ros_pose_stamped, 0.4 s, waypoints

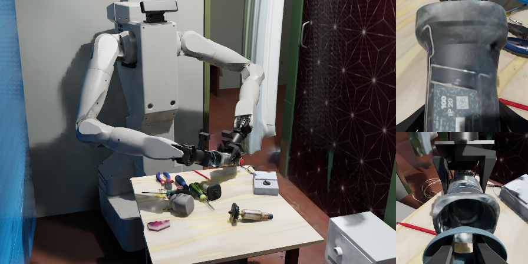R 486 73 150, -39 83 -40, 91 42 -1, 19. L 443 172 103, 34 -75 -57, -91 -42 1, 64. Camera 1925 -765 881, -83 45 -34, 48 88 0
right_pose: {position: {x: 0.4863, y: 0.0733, z: 0.1495}, orientation: {x: -0.453, y: -0.705, z: -0.289, w: 0.463}}
right_gripper: {position: 0.0189}
left_pose: {position: {x: 0.4433, y: 0.1716, z: 0.1033}, orientation: {x: 0.748, y: -0.477, z: 0.388, w: 0.252}}
left_gripper: {position: 0.0636}

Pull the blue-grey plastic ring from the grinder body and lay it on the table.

right_pose: {position: {x: 0.5083, y: 0.0614, z: 0.1445}, orientation: {x: -0.487, y: -0.701, z: -0.283, w: 0.438}}
right_gripper: {position: 0.0497}
left_pose: {position: {x: 0.4451, y: 0.1707, z: 0.1033}, orientation: {x: 0.769, y: -0.445, z: 0.396, w: 0.231}}
left_gripper: {position: 0.0228}
